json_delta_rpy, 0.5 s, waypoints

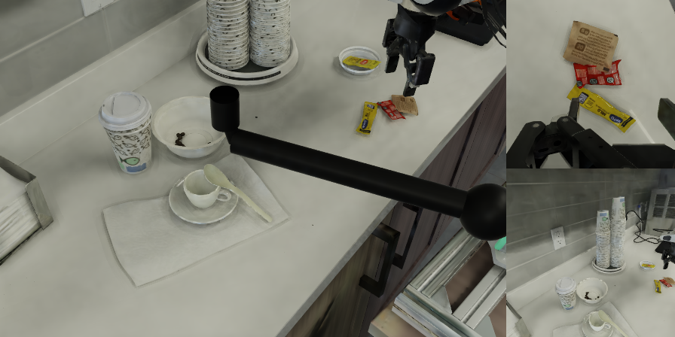R 337 -94 88, 1 4 -100, -87 49 1, 78. Camera -101 744 764, 50 -50 -71, -70 -71 0

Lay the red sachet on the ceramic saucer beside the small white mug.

{"arm": {"position": {"x": 6.9, "y": -9.4, "z": -19.3}, "rotation": {"roll": -2.3, "pitch": 0.4, "yaw": 6.4}}}
